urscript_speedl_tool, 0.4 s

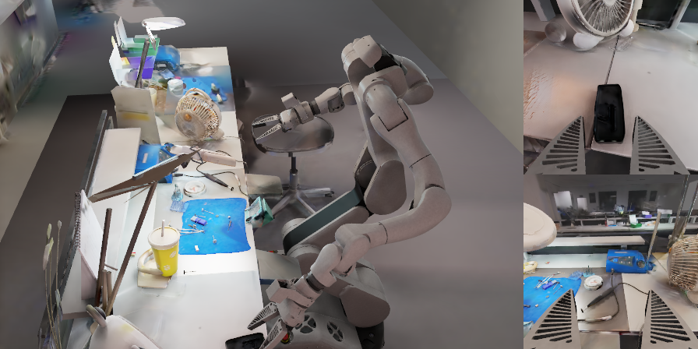R -21 1046 1824, -91 39 -12, -12 3 99, 119. L -14 1218 952, -64 75 -18, -27 0 96, 83. Camera 1246, 0 56 83, 100 0 0

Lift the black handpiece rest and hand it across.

speedl(in_tool([0.000, 0.000, 0.000, 0.00, 0.00, 0.00]), a=5) # right
rq_move(82) # right
speedl(in_tool([0.000, 0.001, 0.000, 0.01, 0.00, -0.02]), a=5) # left
rq_move(159) # left
